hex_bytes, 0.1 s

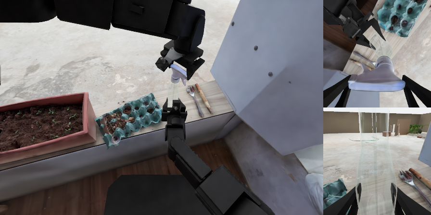R 57 532 352, 1 8 100, 100 1 -1, 47. L 67 360 360, 1 100 -1, -73 1 68, 80. Base. Camera 624, 1 86 51, 100 -1 0

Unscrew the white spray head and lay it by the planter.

800800800800800800F507F27FB7F68028007229B6800800800
